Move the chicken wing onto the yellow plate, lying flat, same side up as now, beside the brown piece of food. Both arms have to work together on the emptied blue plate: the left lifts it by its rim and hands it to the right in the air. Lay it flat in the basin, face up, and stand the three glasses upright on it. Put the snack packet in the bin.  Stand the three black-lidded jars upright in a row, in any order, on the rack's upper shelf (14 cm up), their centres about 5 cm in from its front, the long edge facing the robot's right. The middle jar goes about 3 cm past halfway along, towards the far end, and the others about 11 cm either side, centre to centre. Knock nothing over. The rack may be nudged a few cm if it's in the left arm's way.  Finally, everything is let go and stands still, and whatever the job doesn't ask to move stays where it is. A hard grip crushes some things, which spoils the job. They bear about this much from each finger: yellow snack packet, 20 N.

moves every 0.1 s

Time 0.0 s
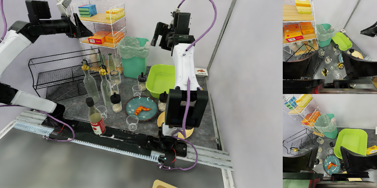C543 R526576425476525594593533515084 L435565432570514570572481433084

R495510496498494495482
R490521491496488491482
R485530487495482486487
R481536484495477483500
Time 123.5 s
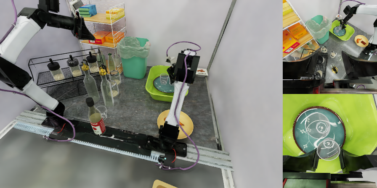C543 R562659458462583541571497571063 L439570437582533547550499414083

R496510494498501504490
R495510492497501504490
R495510491496501504490
R495510490496501505490
R495510490496501505490
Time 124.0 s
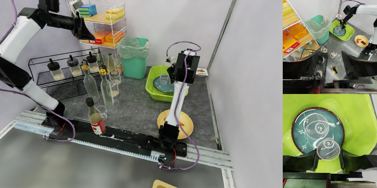C543 R562659458463583542571496571063 L439570437582533547550499414083

R495510490496501505490
R495509491497500504490
R497505494498501503490
R498502497
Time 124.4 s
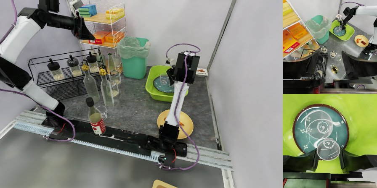C543 R560662456461583539570500571063 L439570437582533547550499414083

hold
R500498500
hold
R500498500
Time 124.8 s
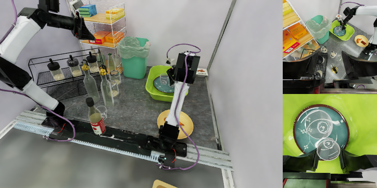C543 R560662456460583540571501570063 L439570437582533547550499414083

hold
hold
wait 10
R500499499500499500521
R501498499500500500521
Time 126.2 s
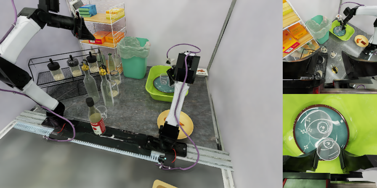C543 R560662456460582540571501570064 L439570437582533547550499414083

R501498499500499500520
R501499499
R500499499
hold
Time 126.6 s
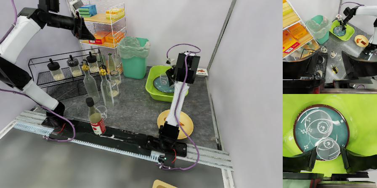C543 R560662456460582540571501570083 L439570437582533547550499414083

hold
R503484493499499500500
R506470486498498501500
R511455482
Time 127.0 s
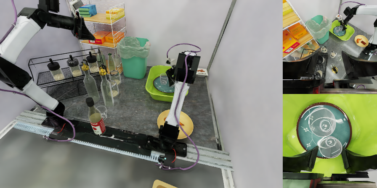C543 R561659453459583537570504571083 L439570437582533547550499414083

R516444482502498501500
R516447484504498502500
R512454486505496503500
R499470483505494506492
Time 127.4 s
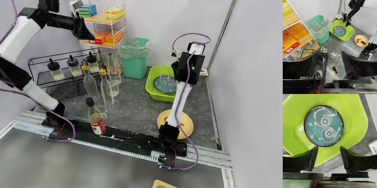C543 R567643449459582541570500571082 L439570437582533547550499414083

R487483479505493508492
R468485477508491508494
R455483480511490507500
R442481480513489508500
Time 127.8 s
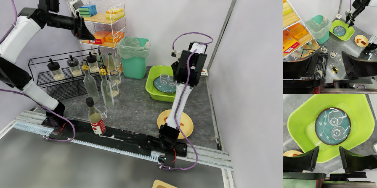C543 R561639440452578540567502575076 L439570437582533547550499414083

R431481480513489509500
R422488475511488511500
R421492472508489513500
R424496472507490514500
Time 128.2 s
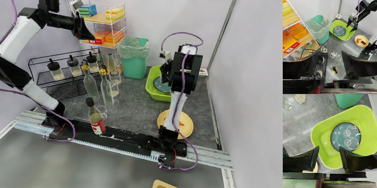C543 R539634429442571541556498583076 L439570437582533547550499414083

R426499472506490514500
R426503472506489515500
R425504472505488515500
R426506472505488515500
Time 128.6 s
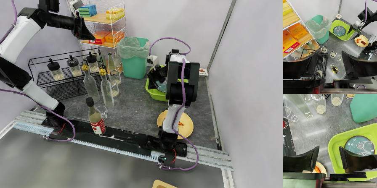C543 R514634415429561535544499590076 L439570437582533547550499414083

R427508472505488515500
R428511470506487516500
R429512470506487516500
R430513469506487516500
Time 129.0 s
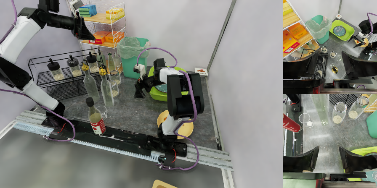C543 R493639401417550525529500596076 L439570437582533547550499414083

R431513468506487516500
R436514469505488516500
R441515470505489515500
R449516477504491513500
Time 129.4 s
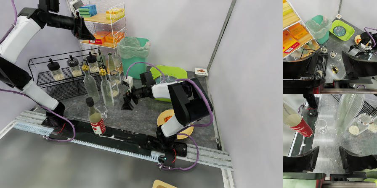C543 R474647385409540511512500599076 L439570437582533547550499414083

R455517483503492511500
R463516493502495508500
R468516498501496506500
R473511503501498504500
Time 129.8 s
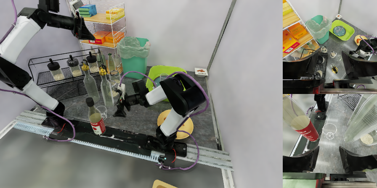C543 R464652379406534501502502600076 L439570437582533547550499414083

R475510505501498503500
R483507506
R488504508
R492499509502502501500
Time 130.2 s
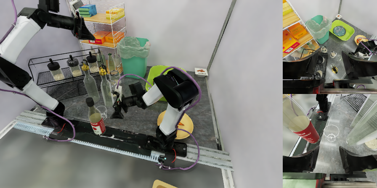C543 R460654378405532498499502600076 L439570437582533547550499414083

R493499509
R494501508
R494501508
R494500508
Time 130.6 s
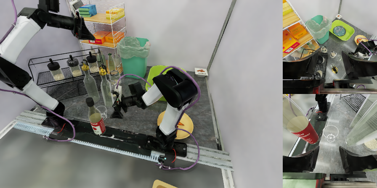C543 R460655379405532499499502600076 L439570437582533547550499414083

R495499506
R497498504
R499499502
hold
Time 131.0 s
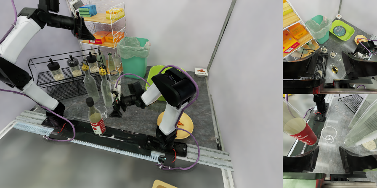C543 R458654381405532500501500600076 L439570437582533547550499414083

hold
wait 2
R490501504501505501500
R479502509502510503500
R468504509502509503500
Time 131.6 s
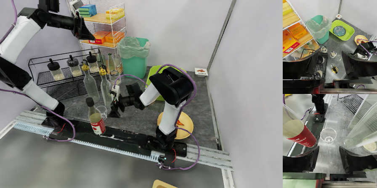C543 R455656381405532503503500600076 L439570437582533547550499414083

R464506509502507503500
R467504509502505503500
R470502509502503503500
R478502505502502502500
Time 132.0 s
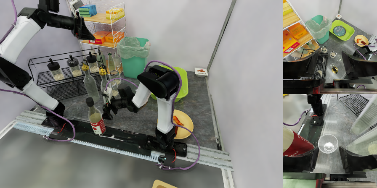C543 R445660381405532505505501600076 L439570437582533547550499414083

R483504502501501501500
R490502501
R495500501
R498498502
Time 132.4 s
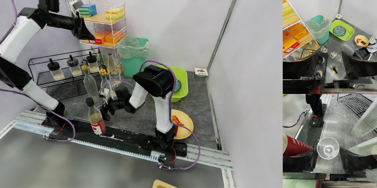C543 R442661381405532505505501600076 L439570437582533547550499414083

R499497502
R499498502
R499498501
R500498501501500501464
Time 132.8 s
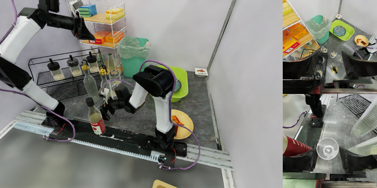C543 R441661382405531506506500600071 L439570437582533547550499414083

R500499500501500500464
R500500500500500500474
R501500500500500500478
R500500499500499500478
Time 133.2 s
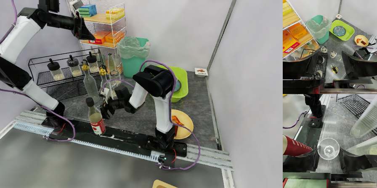C543 R441660382405531506506500600063 L439570437582533547550499414083

R500500499500499500478
R504496497498499497490
R507492494496498495490
R510480494496498495490
R512467494497497497490
R511458498501497500490
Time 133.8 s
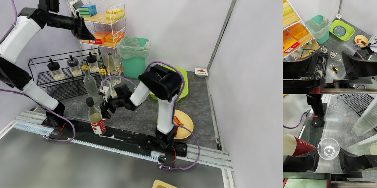C543 R444656380407536504506504600063 L439570437582533547550499414083

R512455502503497502490
R512465503503498503490
R512474502502499502490
R508485501
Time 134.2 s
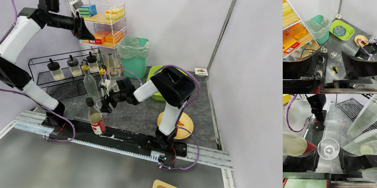C543 R446647381406534506507502600063 L439570437582533547550499414083

R504489500
R502490500502498502490
R501489501502498503490
R500488501503498503490
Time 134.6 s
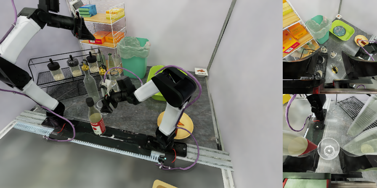C543 R447647381407535506507503600063 L439570437582533547550499414083

R500488502503498503490
R500489502503498503490
R500490501502498503490
R499494501
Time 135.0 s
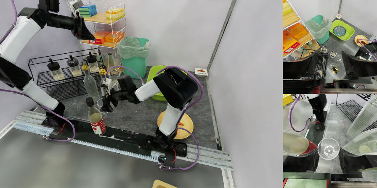C543 R447645381406533505505502600063 L439570437582533547550499414083

R499497500
hold
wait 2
R514505501498507497490
R528509501495514495490
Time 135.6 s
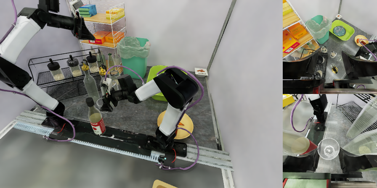C543 R448643381405532505505501600063 L439570437582533547550499414083

R544509503494520494490
R556514504492525493490
R563516511491530493490
R565516517491533493490
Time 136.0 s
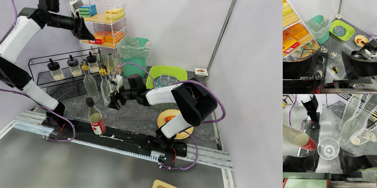C543 R460639383407531521522499598063 L439570437582533547550499414083

R565513527491535494490
R564510534492536495490
R562501543493537497490
R560492548495537498490
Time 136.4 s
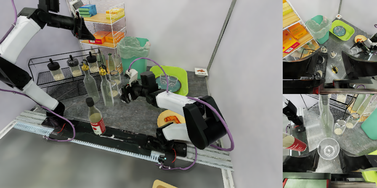C543 R478634394419530550553499585063 L439570437582533547550499414083

R559489551496538499490
R558484553498538500490
R560487553498538501490
R562493553497539501490
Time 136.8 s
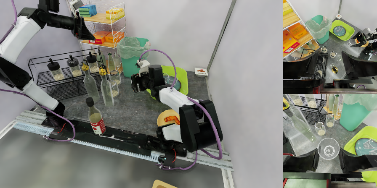C543 R497627411444529577581499559063 L439570437582533547550499414083

R563495552498539502490
R563492551501539503490
R565492550504539503490
R566492550505539503490
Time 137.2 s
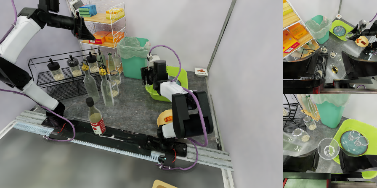C543 R514627424472531591596500529063 L439570437582533547550499414083

R569498550505540503490
R571502549506540503490
R571508548506539503490
R570511546506539503490
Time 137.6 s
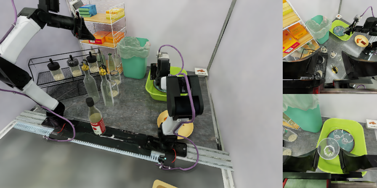C543 R533632438504531595600500496063 L439570437582533547550499414083

R562514540506537502490
R554515533506535502490
R540515524506530502490
R530516517506527502490
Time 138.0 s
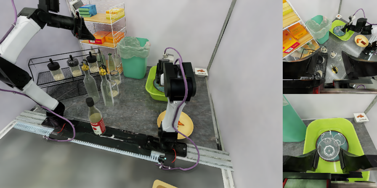C543 R545640448528532590595500470063 L439570437582533547550499414083

R519513511507522502490
R509512508507518501490
R504523501505512501490
R500535496503507501490
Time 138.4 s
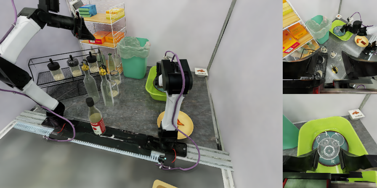C543 R548645451538529588591501460063 L439570437582533547550499414083

R502542491500506501490
R503548486498506500490
R504537489497505500490
R505524493498505499490
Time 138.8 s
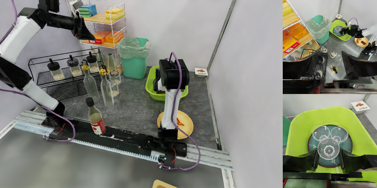C543 R547656450539532586591500459063 L439570437582533547550499414083

R505513494500504499490
R503509494500504499490
R503510494500504499490
R503512493499504499490
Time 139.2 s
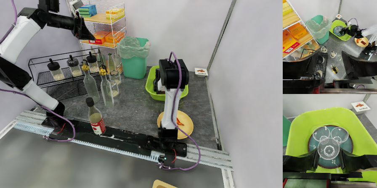C543 R547656450539531587591501459063 L439570437582533547550499414083

R503512492498504499490
R503512492498504499490
R503511492498504500490
R503509492498504500490
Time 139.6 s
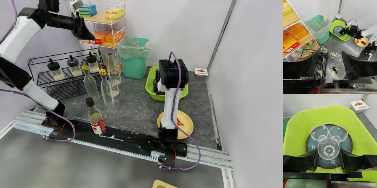C543 R549658449541531586590500457063 L439570437582533547550499414083

R502506495
R500502497
R499503498
R499503498
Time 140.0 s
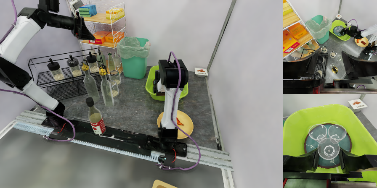C543 R549658449543531585589499455063 L439570437582533547550499414083

R499503499
R499503499
R499503499
R499503499
R499503499
R499502499
R499502499
R499502499
R499502499
R499502499
R499502499
R499502499
R499502499
R499502499499499500522
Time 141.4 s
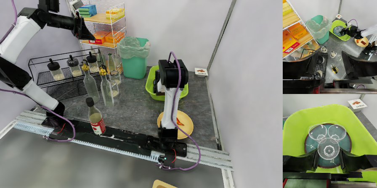C543 R549658449543531585589500455063 L439570437582533547550499414083

R500502499499499500522
R500502499499499500520
hold
R501497502
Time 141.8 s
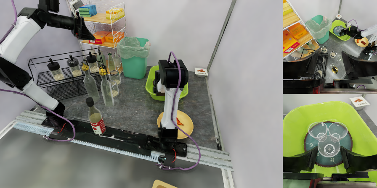C543 R548660448541534585590499456083 L439570437582533547550499414083

R501496502
R501496502
R499493493498501499500
R498489484495502499500
R495478476494502499500
R494468471496503499500
R494467473498503499500
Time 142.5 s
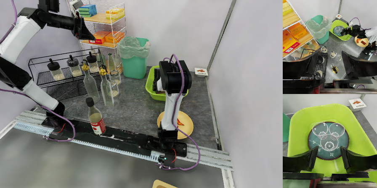C543 R546652443541535585590498457083 L439570437582533547550499414083

R495475474497503500500
R496485481495502501500
R497489486492501502500
R496490488489500503500
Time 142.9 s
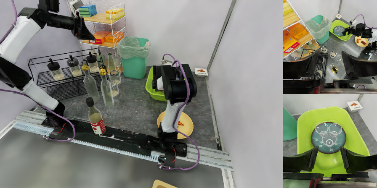C543 R544646438540538583591498458083 L439570437582533547550499414083

R494486491487498505500
R494479490485497508500
R496478485481497509500
R498478480478497510500
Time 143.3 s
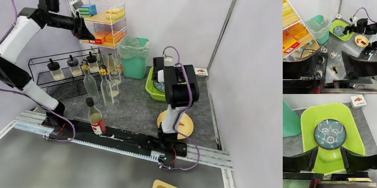C543 R541640437534551579592498461083 L439570437582533547550499414083

R501478476477498510500
R501480475477499509500
R499480475478498509500
R499483479480498508500
